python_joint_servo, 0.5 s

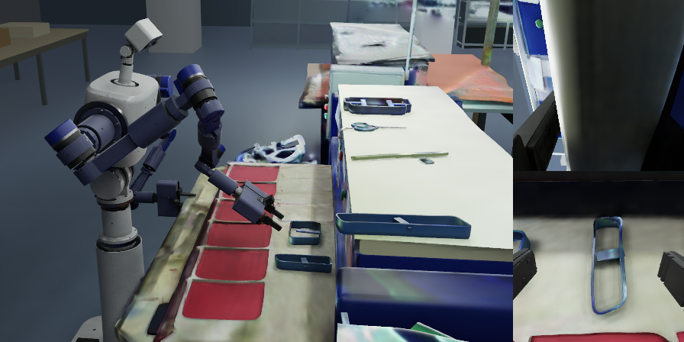R joints -132 -90 152 -120 60 77 129, 546 -187 216, 82 -1 -58, -2 -100 -1, 73. L joints 77 43 23 -92 91 112 -46, 155 403 24, 100 -2 0, 0 -1 -100, 35. Base. Head -3 48. Camera 648 -1865 993, -9 93 -34, 99 10 0
right.servo_j([-2.312, -1.576, 2.650, -2.086, 1.042, 1.348, 2.257])
right.gripper.move(0.073)
left.servo_j([1.352, 0.743, 0.410, -1.602, 1.585, 1.952, -0.801])
left.gripper.move(0.035)
base.move(0.000, 0.000, 0.000)
head.move(-0.055, 0.838)

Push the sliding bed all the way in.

right.servo_j([-2.312, -1.576, 2.649, -2.086, 1.042, 1.348, 2.258])
right.gripper.move(0.074)
left.servo_j([1.323, 0.734, 0.401, -1.620, 1.572, 1.919, -0.796])
left.gripper.move(0.000)
base.move(0.000, 0.000, 0.004)
head.move(-0.053, 0.837)
